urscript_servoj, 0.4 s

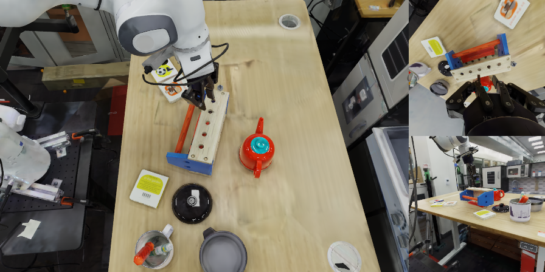R joints 8 5 -1 -111 -11 126 48, 624 41 198, 17 -13 -98, 59 80 0, 40. Camera 588 -392 848, 3 45 -89, 100 -6 1
servoj([0.1343, 0.0940, -0.0201, -1.9358, -0.1906, 2.2021, 0.8327])
rq_move(140)

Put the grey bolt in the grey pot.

servoj([0.2515, 0.2793, 0.0180, -1.7165, -0.2811, 2.1285, 1.1481])
rq_move(141)
